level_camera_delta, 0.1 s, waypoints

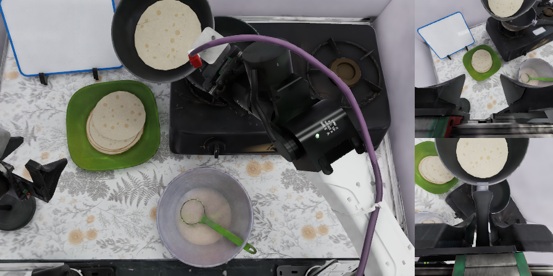R 64 537 258, -43 63 65, 60 -34 72, 30. L -287 556 123, 37 43 82, 91 0 -41, 92. Camera 852, 3 96 26, 100 -3 0

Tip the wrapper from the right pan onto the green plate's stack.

R458487531515498497470 L500500500500500500501
